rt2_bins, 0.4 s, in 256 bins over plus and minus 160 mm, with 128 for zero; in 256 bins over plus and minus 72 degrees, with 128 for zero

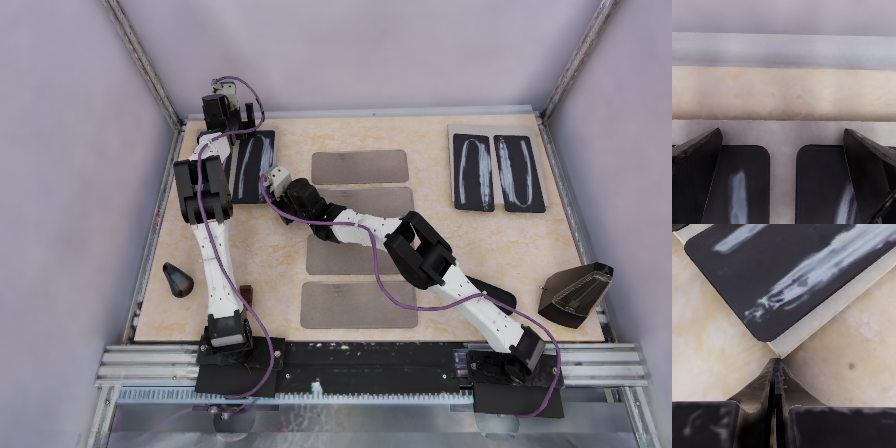R 400 284 18, 52 77 -38, 83 -56 0, 0. L 659 438 40, 85 9 -52, 10 -99 0, 90. Camera -190 39 984, 48 7 -87, 7 -100 -4

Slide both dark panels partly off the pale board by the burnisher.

0 128 128 128 128 128 128 255 115 126 131 127 136 127 0
